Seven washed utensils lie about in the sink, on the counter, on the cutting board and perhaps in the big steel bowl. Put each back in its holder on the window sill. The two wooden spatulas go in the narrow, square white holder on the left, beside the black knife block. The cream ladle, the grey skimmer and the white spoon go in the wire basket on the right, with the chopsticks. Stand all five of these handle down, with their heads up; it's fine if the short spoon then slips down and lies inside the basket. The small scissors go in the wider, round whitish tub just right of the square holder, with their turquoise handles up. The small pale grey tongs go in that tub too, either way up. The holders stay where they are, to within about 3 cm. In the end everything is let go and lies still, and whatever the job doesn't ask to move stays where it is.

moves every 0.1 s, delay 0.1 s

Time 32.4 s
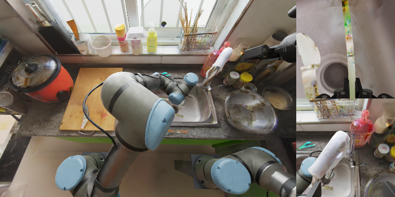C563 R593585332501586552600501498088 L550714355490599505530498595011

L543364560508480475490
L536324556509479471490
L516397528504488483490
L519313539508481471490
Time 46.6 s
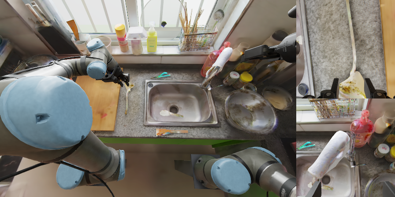C563 R593585332500586552600501498088 L457675361528595486405530509041

L497500495
hold
L500498501
L500498501
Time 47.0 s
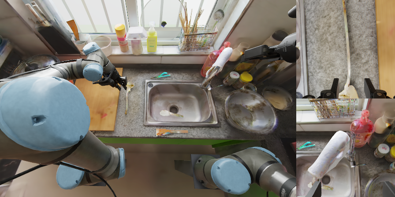C563 R593585332500586552600501498088 L455676357530594484405531506041

L500498501
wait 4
L502505499
L504511498
L504512497
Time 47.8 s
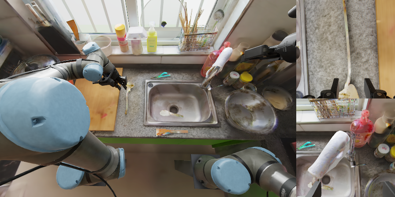C563 R593585332500586552600501498088 L456676357530594485405531506041

L504513497
L504514497
L504513496
L504513496
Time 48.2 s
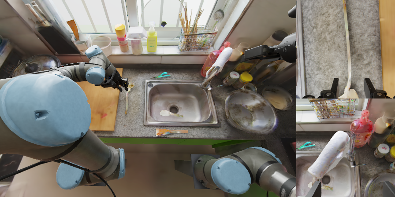C563 R593585332500586552600501498088 L457681357530594485405531506041

L505514496
L505513497
L504512497
L504512497
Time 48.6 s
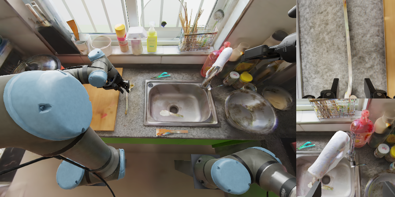C563 R593585332500586552600501498088 L458685356530594485405531507041

L504513496
L504512497
L503511497
L503508497
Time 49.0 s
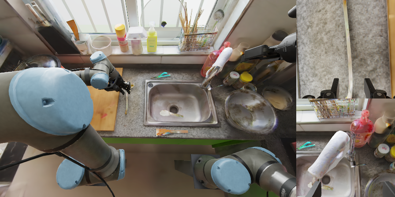C563 R593585332500586552600501498088 L459688355530594485405531506041

L502505497
L501504498
L501503499
L501503499
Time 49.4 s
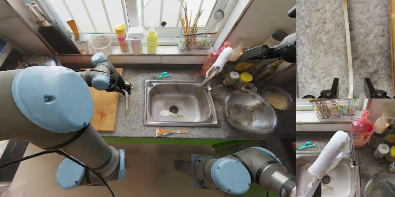C563 R593585332500586552600501498088 L460690355530594485405531506041

L501502499499500500460
L500502499499500500460
L500501499500500500461
L500500500500500500477
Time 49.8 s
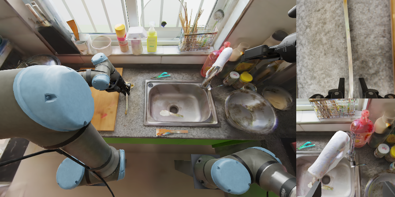C563 R593585332500586552600501498088 L460690355530594484405531506016

L500500499500500500492
L500500499500500500494
L500500500500500500494
L500500500500500500494
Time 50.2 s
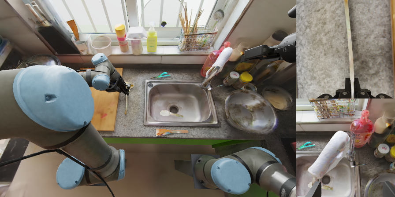C563 R593585332500586552600501498088 L460690354530594484405531506007

hold
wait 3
L500494500
L500488500
L500483500
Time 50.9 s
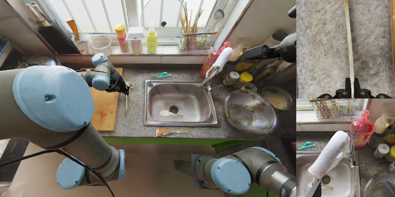C563 R593585332501586552600501498088 L460690354530594484405531506006

L500482501
L500482501
L499486501
L499492501
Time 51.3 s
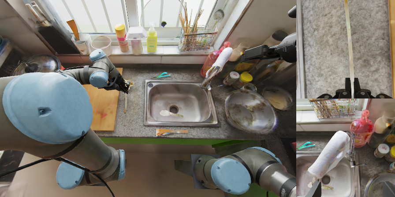C563 R593585332501586552600501498088 L460684354530594484405531506006

L500497501
hold
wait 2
L503495507502501501494
L513485524506505504494
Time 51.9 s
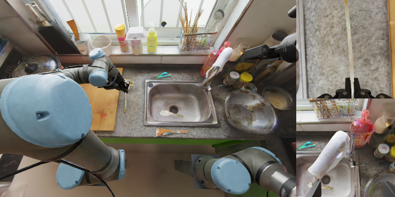C563 R593585332500586552600501498088 L460682355530594484405531506006

L531468547513511508494
L554450566519516510494
L578431575525518511494
L602413573529519509494
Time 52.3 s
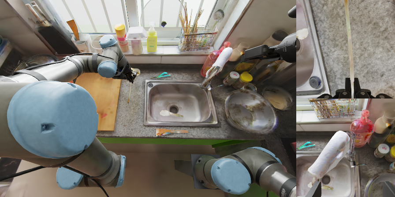C563 R593585332500586552600501498088 L474669372519598498405519525006

L572440544519512505494
L583432534520512503494
L598418525522512502494
L589426520520511501494
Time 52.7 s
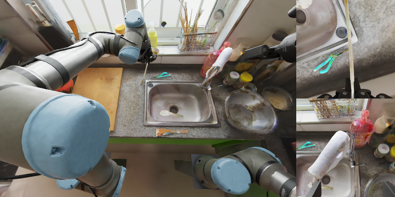C563 R593585332500586552600501498088 L505642390514596523410503544006

L582430506518510499494
L581430497517509498494
L597415492520510497494
L560448490512506497494
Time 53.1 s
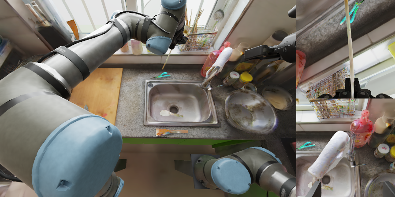C563 R593585332500586552600501498088 L539613392520587545417491555007

L526478494505503498494
L506496498
hold
hold
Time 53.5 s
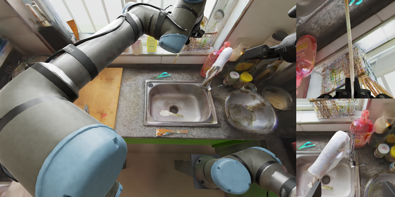C563 R593585332500586552600501498088 L549603390524583550419488558007

hold
L504498506501500500494
L514491520505499498494
L529481539509498495494
L543473554514498492494
L553467564517498490494
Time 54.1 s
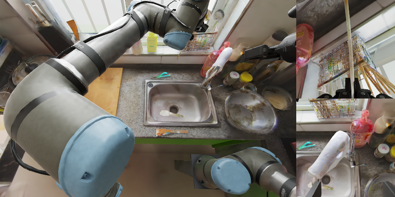C563 R593585332500586552600501498088 L556599399527578557418487556007

L558466567519498489494
L559466564520497487494
L556470557520497486494
L550474547519497485494
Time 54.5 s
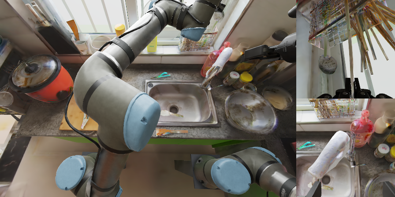C563 R593585332500586552600501498088 L577586423535557574414487550006

L542480536517497486494
L533485524514498488494
L524491515511498491494
L514495508507499494494
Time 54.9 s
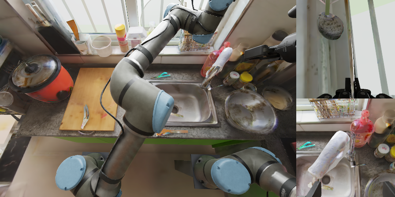C563 R593585332500586552600501498088 L591579435540534585411492545006

L507499503503499497494
L502500501
hold
hold
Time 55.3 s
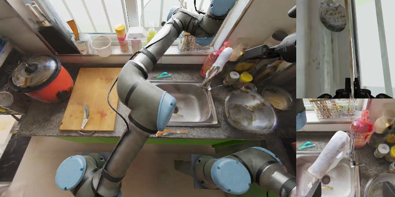C563 R593585332500586552600501498088 L594578437540529587410494544006

hold
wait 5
L500506499
L500512499
L500517499
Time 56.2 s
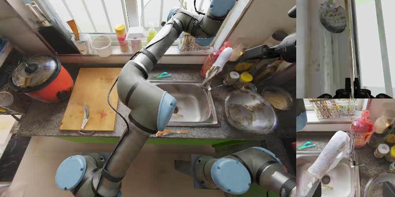C563 R593585332500586552600501498088 L594580437540529587410494544006

L500512499
L500509499
L499509499
L499511499
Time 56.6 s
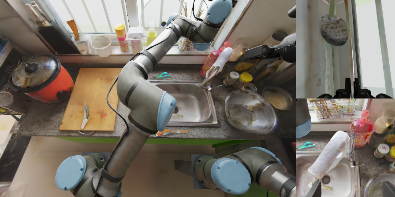C563 R593585332500586552600501498088 L594586437540529587410494544006

L499512499
L499511499
L499509499
L499509499
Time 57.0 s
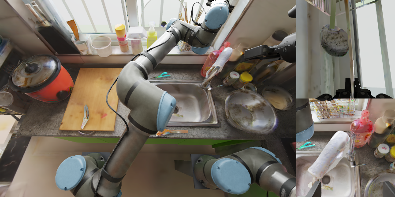C563 R593585332500586552600501498088 L594591437540529587410494544006

L499510499
L500513499
L500513500
L500511500
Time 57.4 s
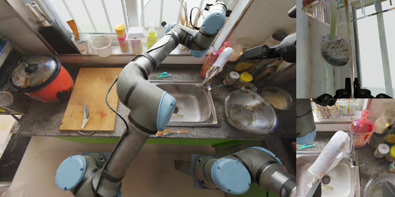C563 R593585332500586552600501498088 L594596437540529587410494544006

L500514500
L500516500
L500518500
L500518500
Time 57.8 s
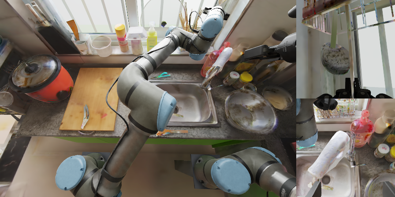C563 R593585332500586552600501498088 L594600437540529587410494544006

L500514500
L500514500
L500515500
L500518500
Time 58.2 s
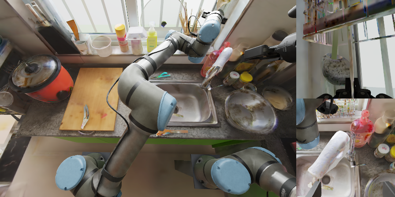C563 R593585332500586552600501498088 L594605437540529587410494544006

L500518500
L500515500
L500515500
L500515500
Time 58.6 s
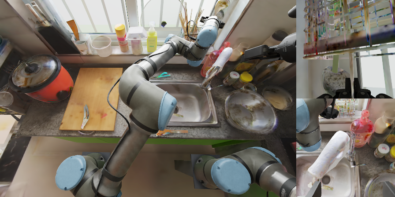C563 R593585332500586552600501498088 L594611437540529587410494544006

L500518500
L500517500
L500514500
L499510500
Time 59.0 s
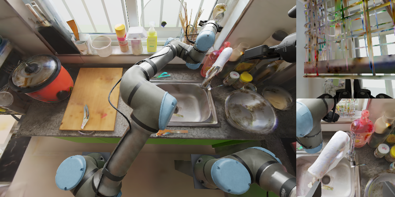C563 R593585332500586552600501498088 L594617437540529587410494544006

L499508499
L500505499500500500514
L500503500500500500513
L500501500500500500513
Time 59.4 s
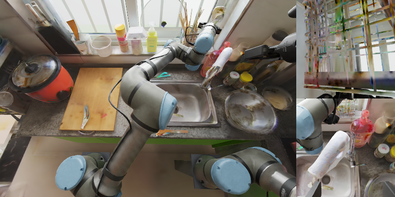C563 R593585332500586552600501498088 L594619437540529587410494544011

hold
hold
hold
hold
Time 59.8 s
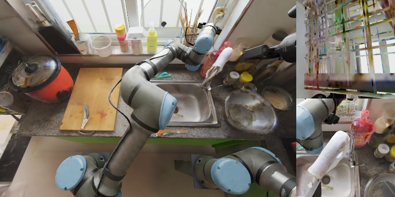C563 R593585332500586552600501498088 L594619437540529587410494544019

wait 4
L498497496
L496495493
L496494490
L497494491
L497495493
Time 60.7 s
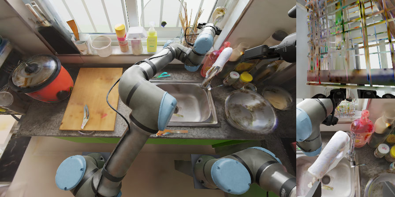C563 R593585332500586552600501498088 L593618434540529587410494544019

L497495494
L497495494
L498495494
L498495495
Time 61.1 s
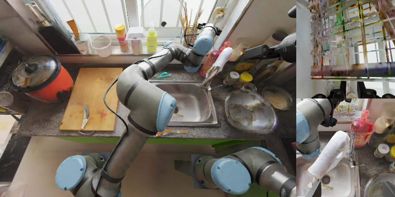C563 R593585332500586552600501498088 L592617432540529587410494544019

L498496495
L498496495
L498496495
L498496496
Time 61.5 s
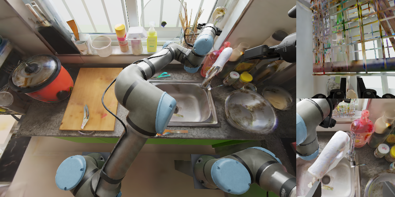C563 R593585332500586552600501498088 L591616430540529587410494544019

L499497498
L499492498
L499487497
L499488497
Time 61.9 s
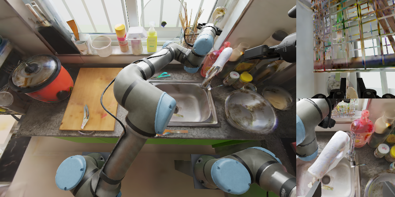C563 R593585332500586552600501498088 L590615430540529587410494544019

L500494498
hold
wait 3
L499499498498501499500
L497500492491502496500
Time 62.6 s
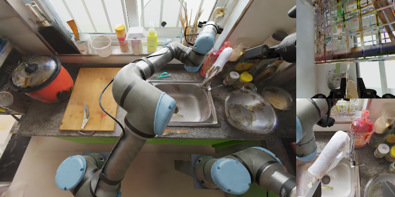C563 R593585332500586552600501498088 L590612429541529587410494544019

L493502481482504491500
L487504469473503487500
L481505457467502485500
L478506448464500485500
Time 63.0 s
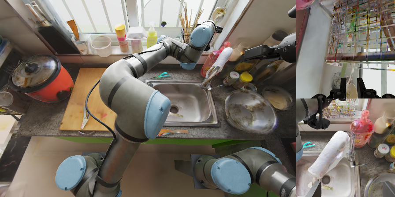C563 R593585332500586552600501498088 L587613421548544576413515546019

L476507445465498486500
L479506451471497488500
L485504467481498492500
L493502485491499496500
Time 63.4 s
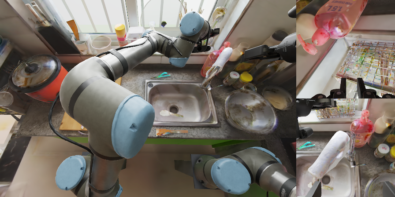C563 R593585332500586552600501498088 L580615402555563555417546532019

L498501497
hold
hold
hold
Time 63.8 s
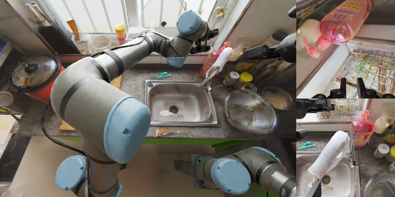C563 R593585332500586552600501498088 L579616400557564552418549529019

L499505500499499500500
L496518498495497499500
L492538494489494498500
L486558489483491496500
L481574483478488495500
L476585477474485494500
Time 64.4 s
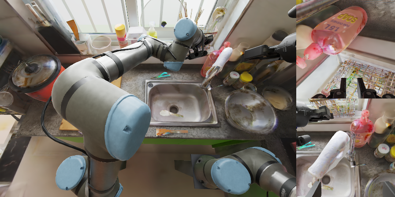C563 R593585332500586552600501498088 L575629397555569547418555514019

L472594469470482494500
L467598462468479494500
L463599454466477495500
L460596447466475496500
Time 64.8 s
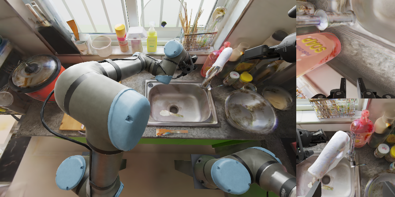C563 R593585332500586552600501498088 L564662385551580531424559473019

L459591441465474497500
L459584436466473498500
L460576434467473499500
L461566434470474501500
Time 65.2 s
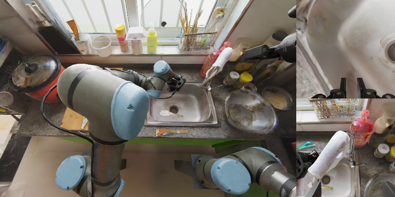C563 R593585332500586552600501498088 L550694364547588511442540429019

L464555437473476502500
L469544443476479502500
L475534451480482502500
L482524463485487502500
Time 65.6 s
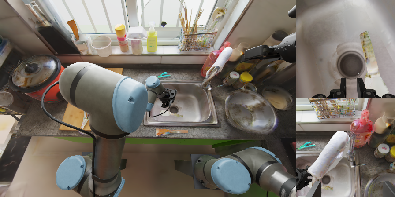C563 R593585332500586552600501498088 L537712342544589494467511406019

L489515476491492501500
L495507489496497500500
L498503496
L499502499
